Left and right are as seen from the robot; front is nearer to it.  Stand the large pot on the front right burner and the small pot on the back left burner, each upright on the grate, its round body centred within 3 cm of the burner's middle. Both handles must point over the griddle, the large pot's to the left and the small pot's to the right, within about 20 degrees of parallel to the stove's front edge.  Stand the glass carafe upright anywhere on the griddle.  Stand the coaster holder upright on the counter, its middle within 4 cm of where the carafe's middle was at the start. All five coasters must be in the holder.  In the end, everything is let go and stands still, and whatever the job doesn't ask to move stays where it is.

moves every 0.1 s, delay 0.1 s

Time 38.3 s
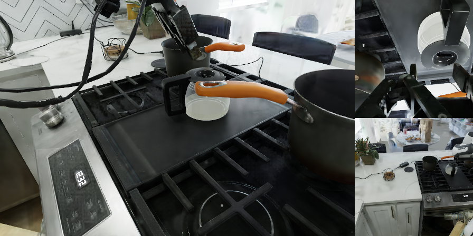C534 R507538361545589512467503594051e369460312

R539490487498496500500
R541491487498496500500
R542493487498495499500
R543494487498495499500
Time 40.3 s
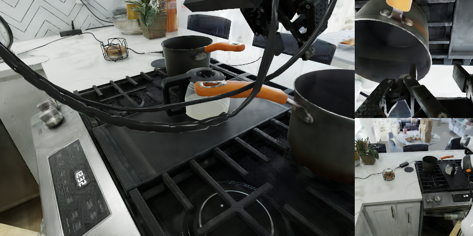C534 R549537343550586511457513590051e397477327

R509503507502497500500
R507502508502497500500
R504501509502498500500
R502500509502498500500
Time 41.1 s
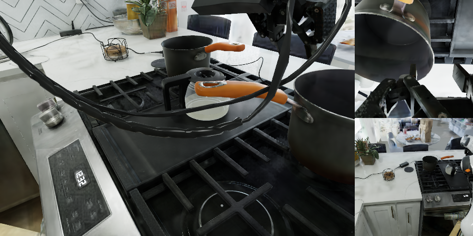C534 R552537344550586513456512589051e400479328

R500501503
hold
hold
hold
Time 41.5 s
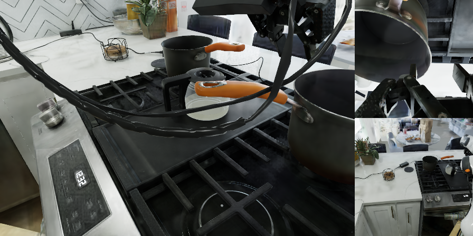C534 R552538345549586514455512589051e401480328

hold
R504506500
R508512502
R513519503
R517523502
R519524502
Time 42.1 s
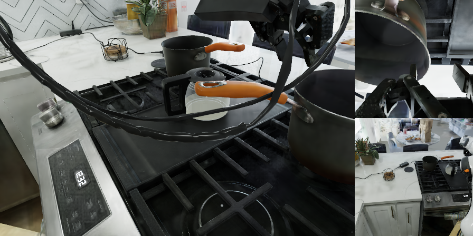C534 R553541346549586514455511589051e402482329

R520524502
R520521502
R520519502
R518514501
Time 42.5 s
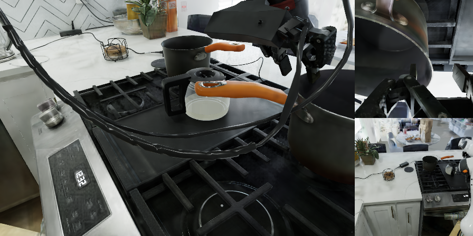C534 R556549347547587513455511589051e406487330

R516510501
R513505500
R510501500
R508499499
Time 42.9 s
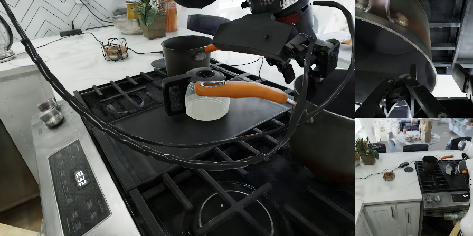C534 R559553348547587513455511589051e409490330

R507498499
R506498499501500498460
R505499499501500499460
R503500499500500499460
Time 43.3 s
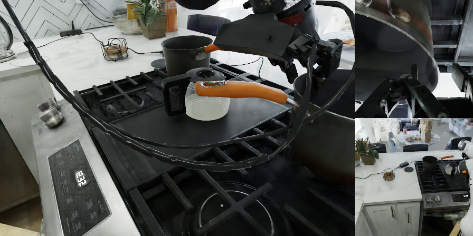C534 R560553348548586514455511589044e410491330

R502501500500500499461
R500501501500500500470
R499501501500500500478
R499500500500500500487
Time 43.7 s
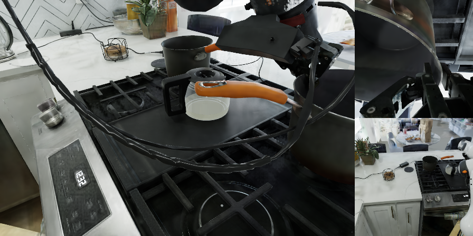C534 R561553348549586514455511589010e410491330

R499500500500500500495
hold
hold
hold
